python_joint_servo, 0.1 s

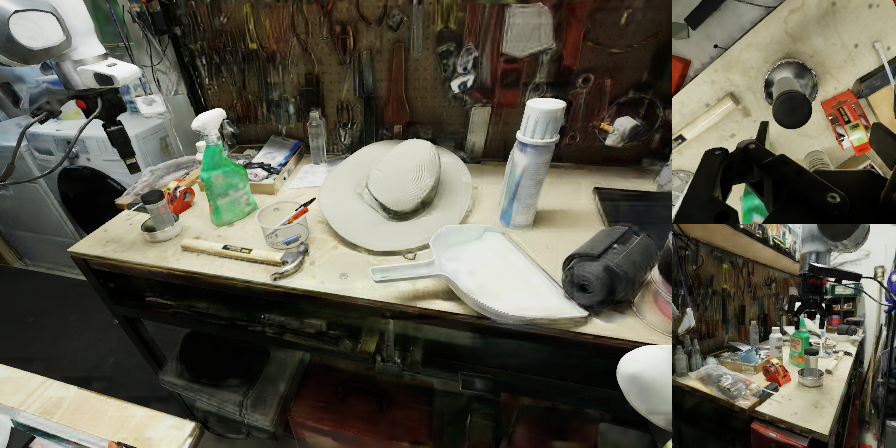R joints -5 -14 4 -136 3 127 34, 477 -1 180, 4 4 -100, 61 79 5, 88. Camera -21 -633 450, 77 27 -57, 28 -96 -8
arm.servo_j([-0.090, -0.244, 0.071, -2.378, 0.047, 2.208, 0.599])
arm.gripper.move(0.088)

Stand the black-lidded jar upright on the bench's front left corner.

arm.servo_j([-0.129, -0.160, 0.083, -2.397, -0.007, 2.273, 0.801])
